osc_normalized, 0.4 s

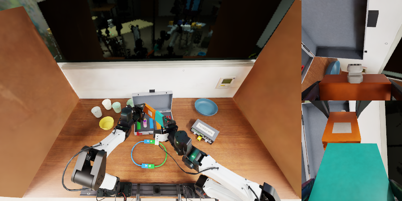R 291 -39 286, 90 40 -15, 19 -6 98, 71. L 437 86 241, 83 -51 -22, 24 -4 97, 64. Camera -75 20 878, 68 2 -74, 1 -100 -2

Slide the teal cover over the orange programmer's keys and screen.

[-0.022, -0.018, 0.003, 0.000, 0.000, 0.000, 0.36, 0.018, 0.014, 0.000, -0.002, -0.001, 0.004, 0.52]
